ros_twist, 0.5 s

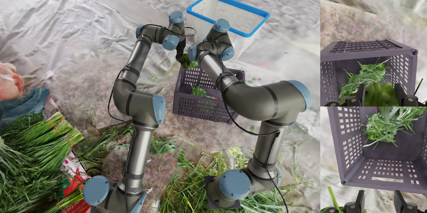R 740 -254 439, 25 15 -96, -94 29 -20, 45. L 768 -141 442, 14 -17 -98, 94 -28 19, 44. Camera -144 24 1237, 56 -1 -83, -4 -100 -1

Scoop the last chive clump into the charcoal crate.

right_twist: {linear: {x: 0.010, y: -0.014, z: -0.035}, angular: {x: 0.03, y: 0.00, z: 0.07}}
right_gripper: {position: 0.044}
left_twist: {linear: {x: 0.001, y: -0.015, z: -0.032}, angular: {x: 0.03, y: -0.01, z: 0.07}}
left_gripper: {position: 0.044}
